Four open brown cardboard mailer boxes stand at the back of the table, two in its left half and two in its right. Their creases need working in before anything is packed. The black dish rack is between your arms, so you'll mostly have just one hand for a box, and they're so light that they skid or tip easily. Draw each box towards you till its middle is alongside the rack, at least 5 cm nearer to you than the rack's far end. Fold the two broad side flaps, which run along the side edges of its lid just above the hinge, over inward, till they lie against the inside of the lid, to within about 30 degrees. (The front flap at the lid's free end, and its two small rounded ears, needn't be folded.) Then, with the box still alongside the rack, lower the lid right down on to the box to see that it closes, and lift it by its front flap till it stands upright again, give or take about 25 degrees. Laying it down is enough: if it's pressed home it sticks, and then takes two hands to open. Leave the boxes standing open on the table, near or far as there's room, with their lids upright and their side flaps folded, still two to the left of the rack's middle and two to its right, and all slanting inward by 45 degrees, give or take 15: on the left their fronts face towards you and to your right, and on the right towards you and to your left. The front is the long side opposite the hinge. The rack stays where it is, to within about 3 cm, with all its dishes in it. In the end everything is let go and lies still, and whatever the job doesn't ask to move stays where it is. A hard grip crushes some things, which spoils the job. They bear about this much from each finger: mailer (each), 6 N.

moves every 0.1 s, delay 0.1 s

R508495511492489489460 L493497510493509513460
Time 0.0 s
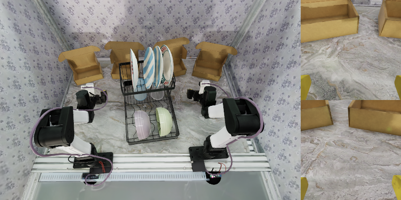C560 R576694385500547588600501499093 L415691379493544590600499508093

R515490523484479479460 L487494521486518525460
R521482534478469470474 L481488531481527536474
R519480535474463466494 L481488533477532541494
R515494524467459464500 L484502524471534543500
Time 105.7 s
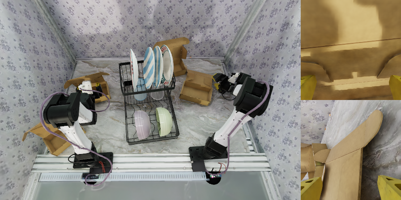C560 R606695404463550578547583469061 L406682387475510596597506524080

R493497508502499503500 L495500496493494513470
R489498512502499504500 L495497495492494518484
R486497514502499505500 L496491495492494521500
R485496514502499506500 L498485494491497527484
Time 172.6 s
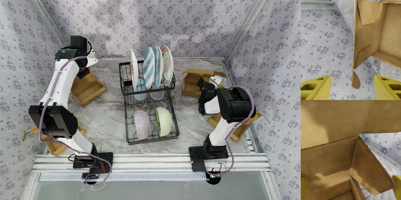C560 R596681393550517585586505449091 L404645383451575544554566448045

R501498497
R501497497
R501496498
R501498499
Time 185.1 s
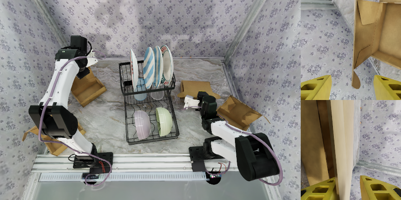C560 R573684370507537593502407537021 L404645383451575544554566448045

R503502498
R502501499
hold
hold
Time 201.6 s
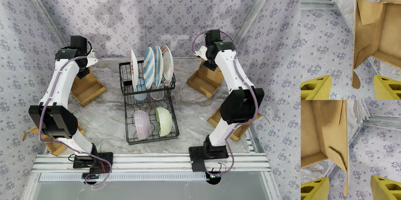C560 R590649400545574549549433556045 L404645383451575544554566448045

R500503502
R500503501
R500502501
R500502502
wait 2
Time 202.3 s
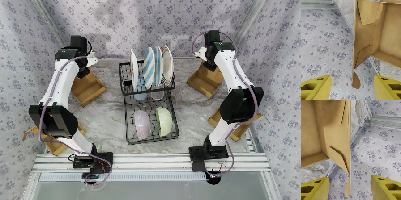C560 R590650400545575548549434557045 L404645383451575544554566448045

done
